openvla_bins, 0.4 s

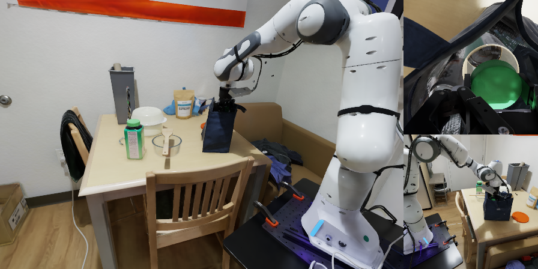R 111 -96 1065, -10 88 47, -75 24 -61, 59. Camera 537, 7 -91 -42

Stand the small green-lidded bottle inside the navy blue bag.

128 137 132 128 128 128 56
